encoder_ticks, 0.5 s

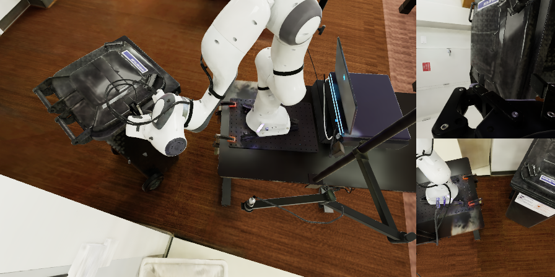R joints 27 5 7 -131 -79 115 34, 558 137 312, 64 -64 -44, -38 24 -90, 77. Camera 239 612 1058, 2 -44 -90, -100 -7 1
2354,2103,2132,553,1154,3358,2433,77

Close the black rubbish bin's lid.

2364,2114,2139,550,1168,3335,2430,76
